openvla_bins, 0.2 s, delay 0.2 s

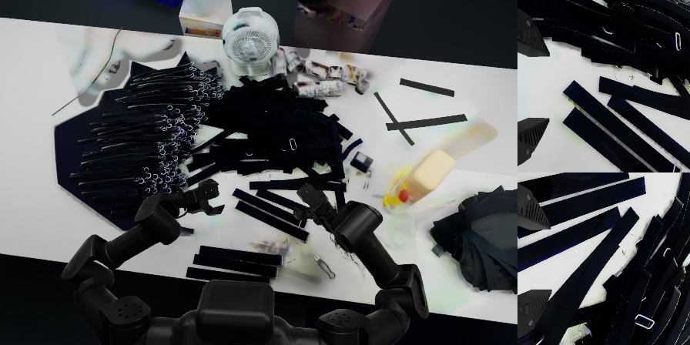R 170 110 1215, -24 -11 96, 75 -65 11, 75. L -150 87 1228, 40 -5 91, 28 96 -7, 75. Camera 1267, 1 -39 -92

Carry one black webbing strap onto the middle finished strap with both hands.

126 139 126 113 133 114 148 137 130 128 120 120 152 150
